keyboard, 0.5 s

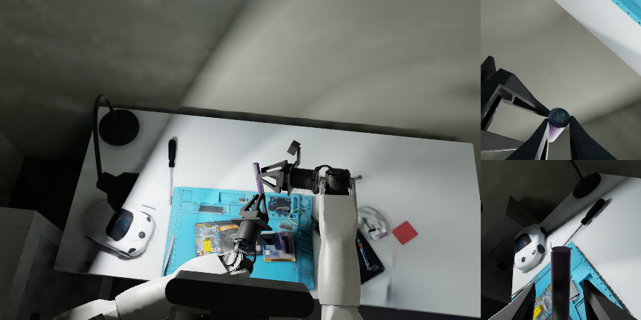R 83 1151 496, -94 25 22, 33 65 69, 41. L 75 1197 440, 30 11 95, -76 63 17, 18. Camera 1326, 1 91 42, 100 -2 0

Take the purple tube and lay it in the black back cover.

R> a9 f4 w3 x5 L> x14
